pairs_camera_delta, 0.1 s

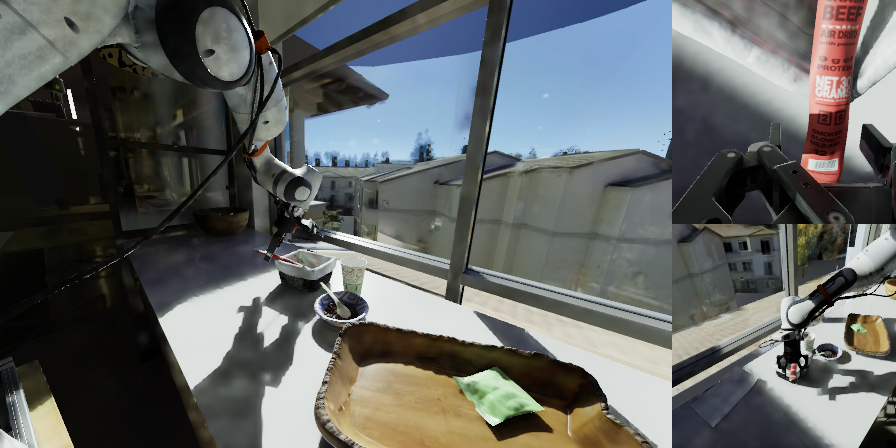R -240 115 775, -49 86 18, 3 22 -97, 62. Camera 388, 2 -97 -22

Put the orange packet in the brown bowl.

position x=+0 y=+0 z=+0 grip=-4
